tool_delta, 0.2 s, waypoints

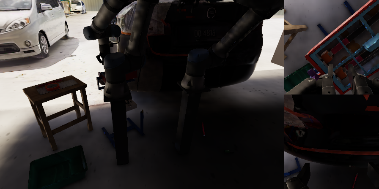R 321 65 1361, -8 87 48, 98 -1 19, 88. L -261 421 1159, 0 100 0, 100 0 -9, 26. Camera 1096, 0 49 87, 100 0 0

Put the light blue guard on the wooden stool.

L523530500500500546499
